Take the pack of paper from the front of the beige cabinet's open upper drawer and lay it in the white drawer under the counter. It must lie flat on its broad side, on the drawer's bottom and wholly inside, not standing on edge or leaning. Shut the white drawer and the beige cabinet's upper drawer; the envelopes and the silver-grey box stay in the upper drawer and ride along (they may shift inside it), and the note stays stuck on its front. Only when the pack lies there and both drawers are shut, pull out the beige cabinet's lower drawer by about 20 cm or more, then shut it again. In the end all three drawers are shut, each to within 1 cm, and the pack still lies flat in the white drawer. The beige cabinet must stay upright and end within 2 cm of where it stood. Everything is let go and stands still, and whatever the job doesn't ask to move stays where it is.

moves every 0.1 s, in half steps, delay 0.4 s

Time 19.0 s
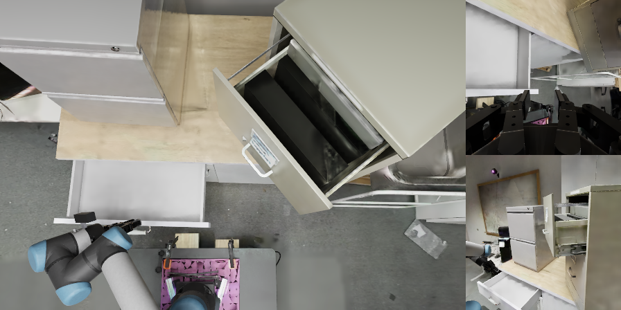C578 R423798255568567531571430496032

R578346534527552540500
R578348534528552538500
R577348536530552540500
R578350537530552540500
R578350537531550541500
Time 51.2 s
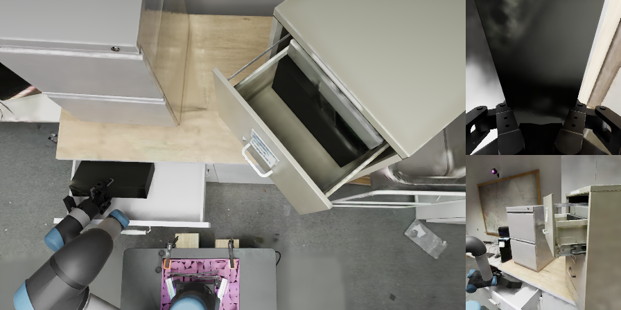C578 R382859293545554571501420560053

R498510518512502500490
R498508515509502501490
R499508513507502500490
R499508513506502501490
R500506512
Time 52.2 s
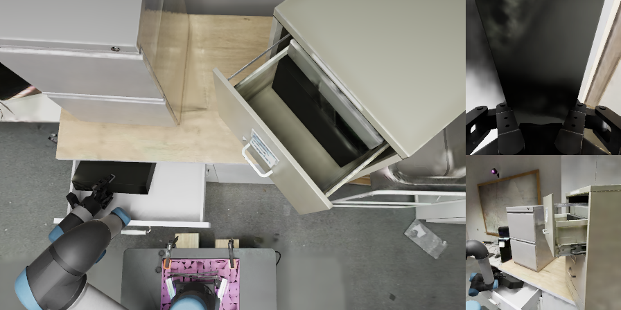C578 R382863297547546575503414551053

R497504508503502499490
R497506508
R497506508
R499506506503502499490
R500506507
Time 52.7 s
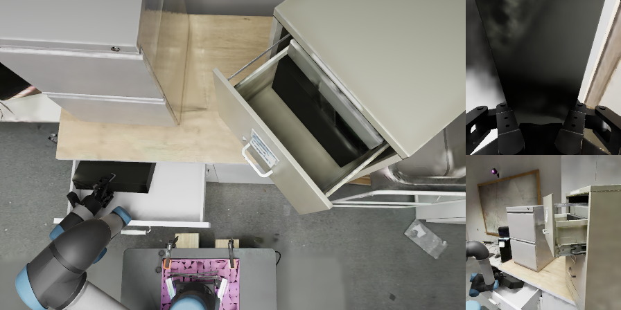C578 R382863299547545576503413550053

R500508507503500499490
R500508507
R500506504
R500504504
R499504502502500501460
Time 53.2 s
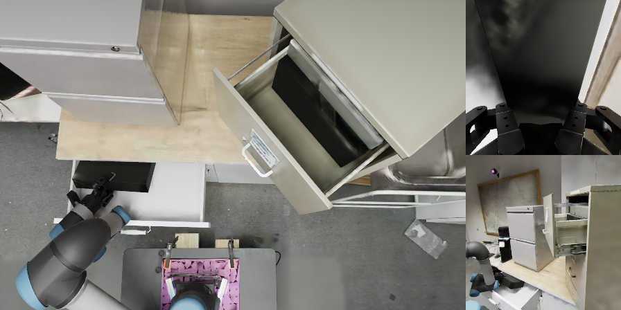C578 R382864300548544576503413548054

R499504502502500501460
R499504502500500500460
hold
hold
hold
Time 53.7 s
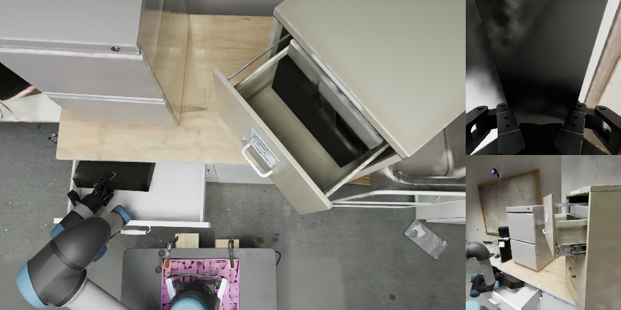C578 R382864300548543577503412547053

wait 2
R499502497498500499532
R499504497497500501532
R498510492491504499533
R498516487485506498533
R497524482477508495531
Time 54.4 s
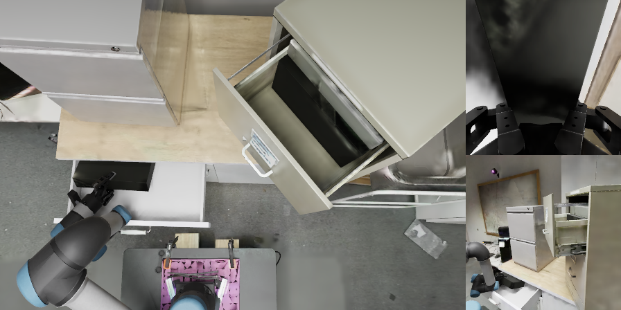C578 R382865301548543577503412547053

R498526477473510495517
R497528475471512494500
R497528475469512493500
R495526474469512493500
R494526475469512493500
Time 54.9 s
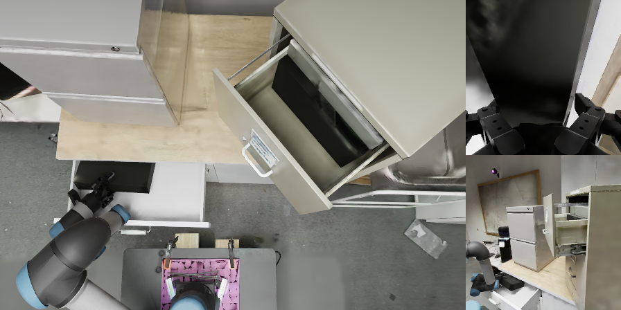C578 R382867300550546573503415552083

R494524475471512494500
R495520478473512495500
R493512477480508497500
R494506475488506500500
R495500474494504501500
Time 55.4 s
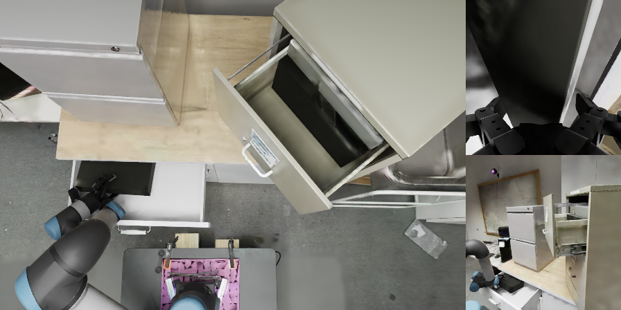C578 R382872296557555561503424565085

R494496472
R492478479495506504500
R492462486490510508500
R489430477483514516500
R488402467477518521500
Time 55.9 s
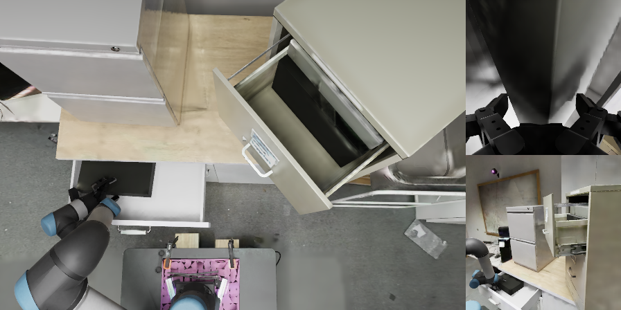C578 R381875292560560553505431573085

R487382438486514519500
R488372410492508516500
R489376389510498506500
R491382377524488496500
R494398381536482487500
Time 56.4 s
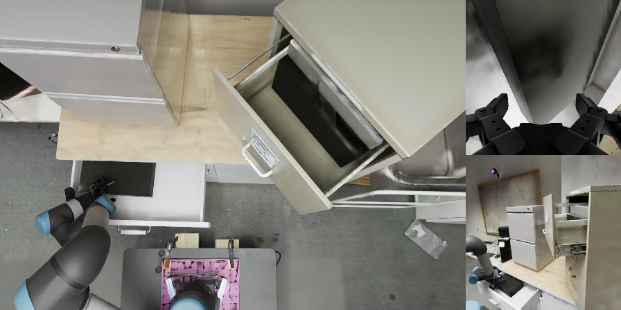C578 R380868289560566546512436576085

R496410389542476481500
R497434418536482484500
R499456445525486490500
R499474467515492495500
R500486481508496498500
